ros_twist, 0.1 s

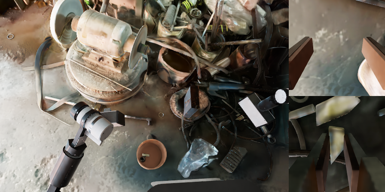R 458 -339 40, 0 1 -100, -90 -43 -1, 12. L 422 279 132, 9 -25 -97, 0 -97 25, 48. Camera 222 201 950, 37 -6 -93, -5 -100 5

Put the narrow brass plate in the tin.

right_twist: {linear: {x: 0.002, y: 0.083, z: 0.147}, angular: {x: 0.05, y: -0.22, z: 1.10}}
right_gripper: {position: 0.007}
left_twist: {linear: {x: 0.000, y: 0.000, z: 0.000}, angular: {x: 0.00, y: 0.00, z: 0.00}}
left_gripper: {position: 0.046}
